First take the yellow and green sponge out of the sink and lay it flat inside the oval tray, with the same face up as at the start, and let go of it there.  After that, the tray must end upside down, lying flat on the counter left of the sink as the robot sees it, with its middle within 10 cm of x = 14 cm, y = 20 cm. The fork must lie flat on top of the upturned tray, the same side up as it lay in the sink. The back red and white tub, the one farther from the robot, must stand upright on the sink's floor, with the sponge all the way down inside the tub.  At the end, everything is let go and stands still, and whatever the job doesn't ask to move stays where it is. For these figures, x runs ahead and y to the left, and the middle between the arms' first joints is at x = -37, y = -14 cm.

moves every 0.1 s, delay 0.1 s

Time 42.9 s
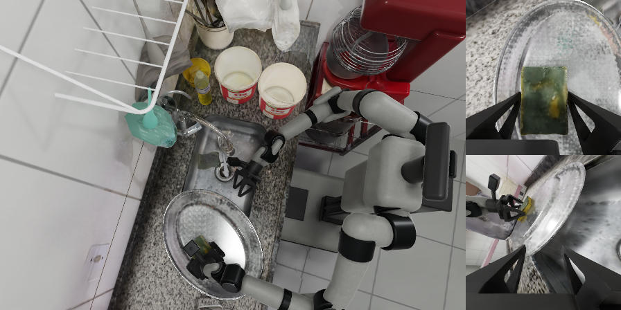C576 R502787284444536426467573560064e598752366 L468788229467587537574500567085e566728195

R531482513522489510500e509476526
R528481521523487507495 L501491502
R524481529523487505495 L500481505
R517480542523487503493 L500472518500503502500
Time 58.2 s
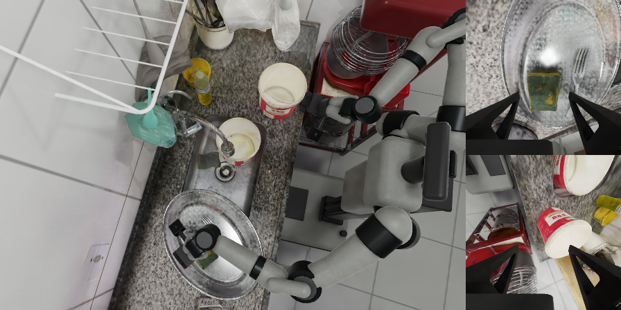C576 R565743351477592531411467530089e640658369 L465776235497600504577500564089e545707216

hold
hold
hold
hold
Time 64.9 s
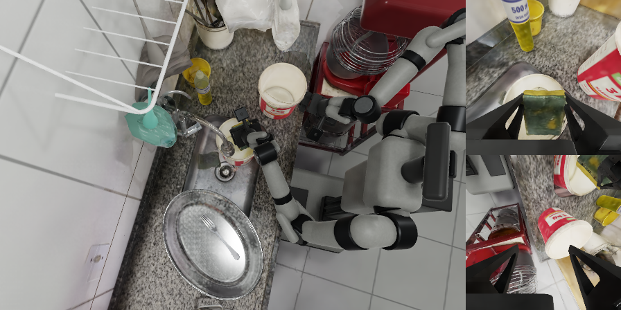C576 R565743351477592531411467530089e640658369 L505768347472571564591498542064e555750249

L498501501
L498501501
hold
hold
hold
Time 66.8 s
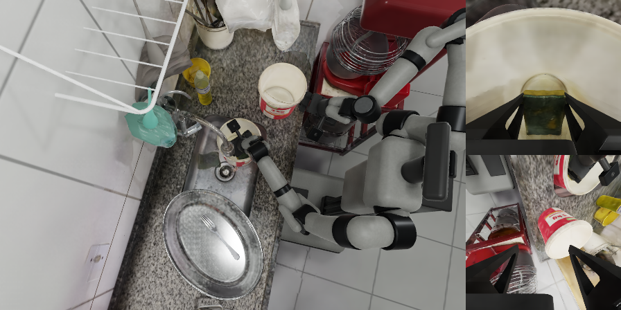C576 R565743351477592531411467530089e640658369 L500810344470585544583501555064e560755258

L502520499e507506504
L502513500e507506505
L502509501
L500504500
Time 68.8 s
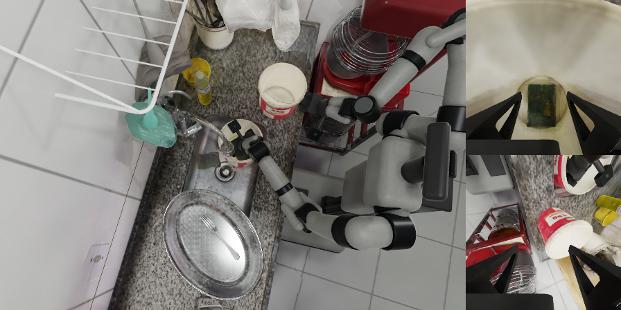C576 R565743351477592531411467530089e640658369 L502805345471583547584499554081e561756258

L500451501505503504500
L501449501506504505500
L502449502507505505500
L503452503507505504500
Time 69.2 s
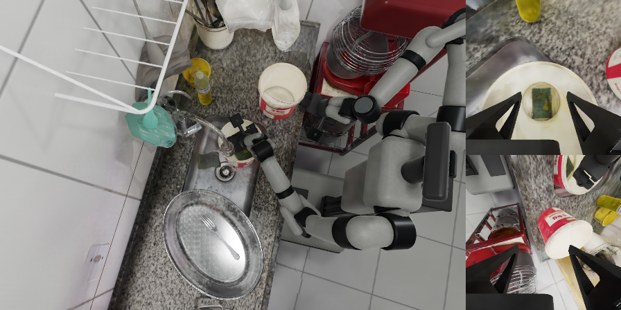C576 R565743351477592531411467530089e640658369 L502785347469577555587499549081e559755254

L504454504507506504500
L505461504506505503509
L505468503505504502509
L503483501502503501505
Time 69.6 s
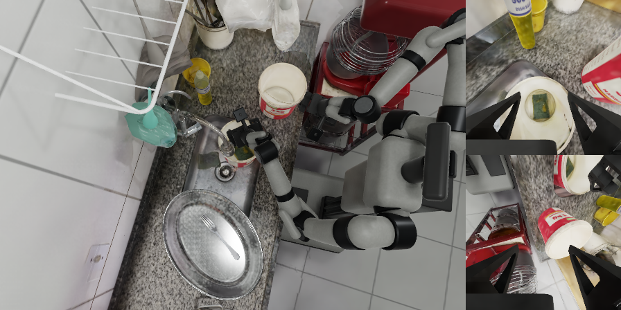C576 R565743351477592531411467530089e640658369 L504771348470571563590498544087e557753252

L502494500
hold
hold
hold
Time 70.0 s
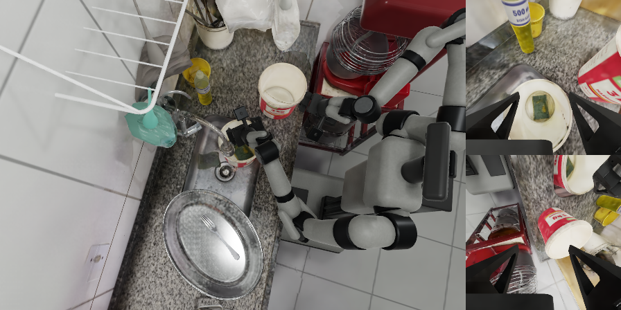C576 R565743351477592531411467530089e640658369 L504768348471570565591499542089e557752252

hold
hold
hold
hold
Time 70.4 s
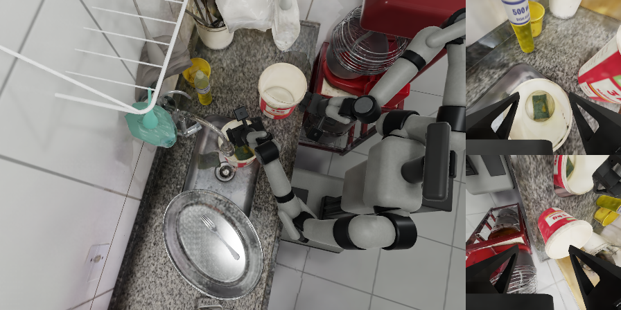C576 R565743351477592531411467530089e640658369 L504768348471571565591499542089e557752252

hold
hold
hold
hold
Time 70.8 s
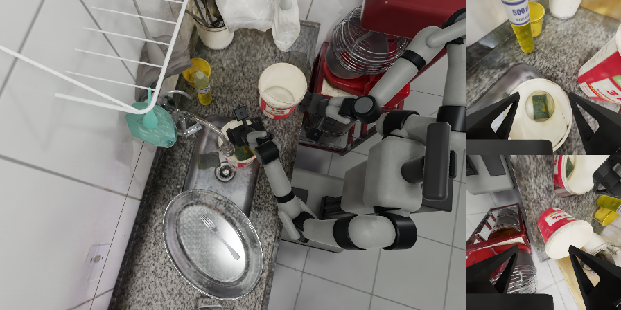C576 R565743351477592531411467530089e640658369 L504768348471570565591499542089e557752251

hold
hold
hold
hold
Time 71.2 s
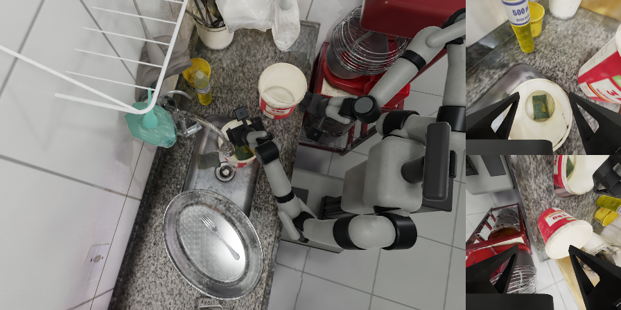C576 R565743351477592531411467530089e640658369 L504768348471570565591499542089e557752251

done
